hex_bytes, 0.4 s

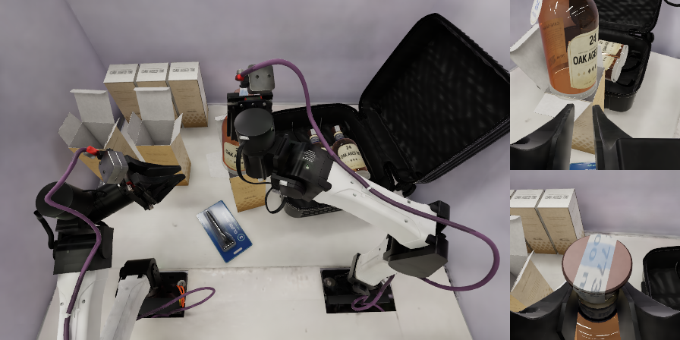R -23 408 407, -19 8 98, 98 8 19, 33. L -164 475 282, 84 -10 54, 54 1 -84, 18. Camera 852, 1 85 52, 100 -1 0

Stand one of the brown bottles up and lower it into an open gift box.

8FC7E77EA7FA7FF7FAFFF800800800800800800CF1
